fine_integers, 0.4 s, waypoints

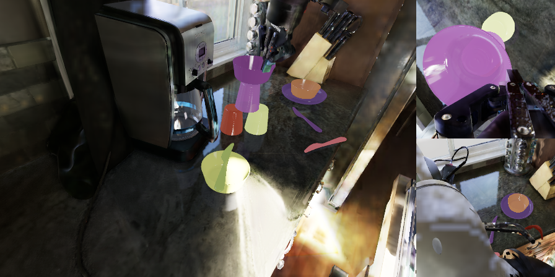R 516 5 235, 21 -12 -97, -85 47 -24, 2. Camera 264 531 430, 51 -61 -61, -76 -65 2
51641,493,23489,-15227,25916,-3241,185

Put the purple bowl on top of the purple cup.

51779,496,22901,-15076,25943,-3248,0
